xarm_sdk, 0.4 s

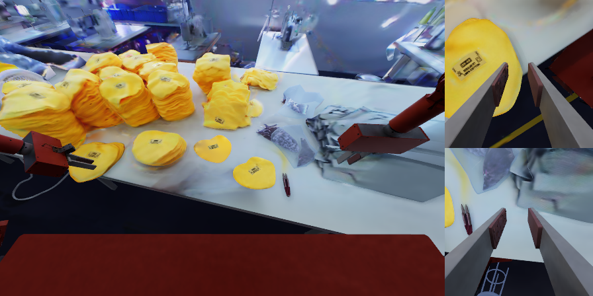R 412 -430 141, 14 -1 -99, -8 -100 0, 29. L 436 520 79, 28 -31 -91, -73 -68 1, 26. Base. Head 0 51. Camera 113 1 581, 63 0 -78, 0 -100 0
right.set_servo_cartesian([411.6, -430.4, 141.5, 179.8, -8.0, -4.8])
right.set_gripper_position(262)
left.set_servo_cartesian([435.9, 520.0, 78.7, 179.5, -24.9, -46.9])
left.set_gripper_position(236)
base.move(0.0, 0.0, 0.0)
head.move(0.0, 51.5)

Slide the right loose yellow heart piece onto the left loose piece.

right.set_servo_cartesian([428.0, -322.3, 121.4, 179.7, -10.5, -6.3])
right.set_gripper_position(257)
left.set_servo_cartesian([441.0, 511.9, 78.2, 179.6, -25.7, -48.0])
left.set_gripper_position(216)
base.move(0.1, -0.1, -0.1)
head.move(0.0, 51.4)
